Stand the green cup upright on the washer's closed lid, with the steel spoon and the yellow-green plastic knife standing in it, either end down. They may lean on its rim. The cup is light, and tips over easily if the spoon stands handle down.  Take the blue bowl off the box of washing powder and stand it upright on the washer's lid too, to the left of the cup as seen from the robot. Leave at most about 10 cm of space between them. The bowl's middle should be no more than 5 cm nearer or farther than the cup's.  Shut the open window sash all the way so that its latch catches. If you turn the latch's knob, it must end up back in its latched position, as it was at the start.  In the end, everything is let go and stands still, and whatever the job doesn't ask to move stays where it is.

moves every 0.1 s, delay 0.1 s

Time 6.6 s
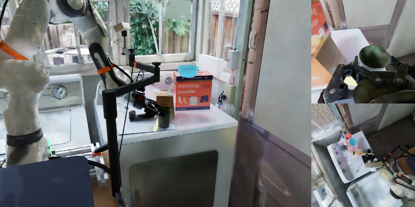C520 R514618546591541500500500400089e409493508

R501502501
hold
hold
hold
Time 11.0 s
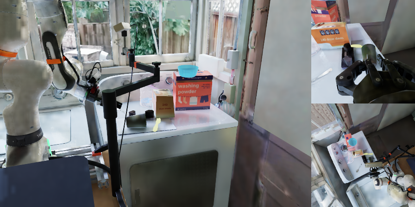C520 R457608544591542501501499400022e387475491

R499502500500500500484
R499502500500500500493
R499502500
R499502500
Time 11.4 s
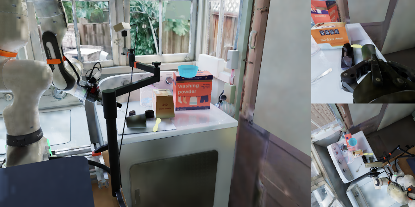C520 R457608543591542500501499400000e387475491

R505506501500500508540
R511510503499500517540
R518512502499501523540
R524508501499501526540
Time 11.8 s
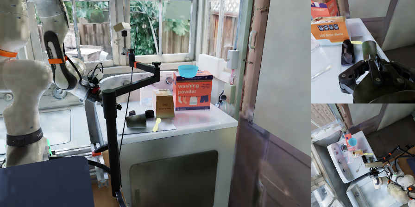C520 R457611544586551501502498400017e388474490

R524506499500501526540
R520505497500501524540
R514504497500500519540
R509505497501500515540
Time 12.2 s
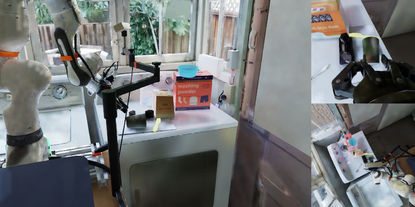C520 R465614544570571500502498400052e394473486

R505506497501500512532
R504507497501500510523
R505507496501500510514
R507508496501500510505
